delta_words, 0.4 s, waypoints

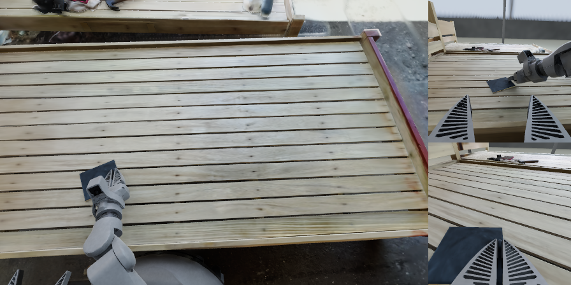R -381 769 170, -34 63 70, 90 0 44, 8. L -453 629 -139, 3 36 93, 100 -2 -2, 119. Camera 790, 1 93 36, 100 -1 0

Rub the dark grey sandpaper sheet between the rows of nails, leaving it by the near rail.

R left 12 away 1 tipaway 0 close 8
